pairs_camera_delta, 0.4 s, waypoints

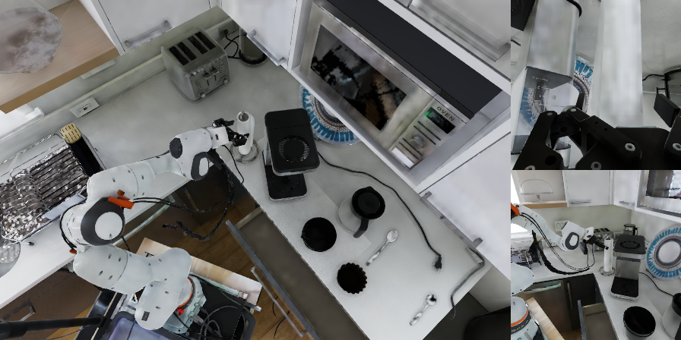R -61 -173 1268, 60 -29 74, -70 -64 32, 86. Camera 1513, 0 -41 -91

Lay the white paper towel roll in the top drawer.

position x=+13 y=-21 z=+14 rotation rx=+1.7 ry=-1.0 rz=-0.9 grip=+1
